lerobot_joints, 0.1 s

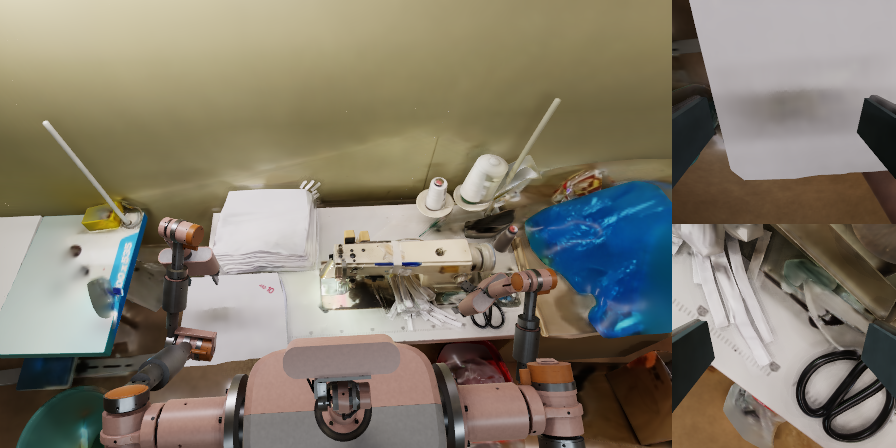R joints 109 -69 -78 -113 35 122 -33, 363 -402 101, 21 18 -96, 63 -78 -1, 78. L joints -120 -87 102 -111 -16 140 -20, 443 407 170, -4 -2 -100, -1 -100 2, 78. Camera -95 10 1301, 54 -2 -84, -5 -100 -1
{"right_j1.pos": 109.2, "right_j2.pos": -68.6, "right_j3.pos": -78.3, "right_j4.pos": -112.5, "right_j5.pos": 35.3, "right_j6.pos": 121.7, "right_j7.pos": -33.0, "right_grip.pos": 100, "left_j1.pos": -119.8, "left_j2.pos": -86.8, "left_j3.pos": 102.4, "left_j4.pos": -110.8, "left_j5.pos": -15.7, "left_j6.pos": 140.4, "left_j7.pos": -20.1, "left_grip.pos": 100}

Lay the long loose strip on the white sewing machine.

{"right_j1.pos": 103.8, "right_j2.pos": -66.7, "right_j3.pos": -78.0, "right_j4.pos": -108.9, "right_j5.pos": 41.4, "right_j6.pos": 114.9, "right_j7.pos": -45.0, "right_grip.pos": 100, "left_j1.pos": -119.8, "left_j2.pos": -86.8, "left_j3.pos": 102.4, "left_j4.pos": -110.8, "left_j5.pos": -15.7, "left_j6.pos": 140.4, "left_j7.pos": -20.1, "left_grip.pos": 100}
